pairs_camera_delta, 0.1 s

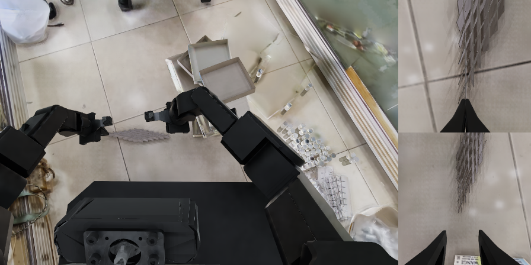R -100 -20 870, -39 33 86, -15 -95 29, 34. L -346 5 941, 39 22 89, 15 94 -30, 0. Camera 934, 0 -30 -95

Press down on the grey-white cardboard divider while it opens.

R: position x=-1 y=+5 z=+12 rotation rx=+0.3 ry=+0.2 rz=+0.0 grip=+1 | L: position x=+0 y=+0 z=+0
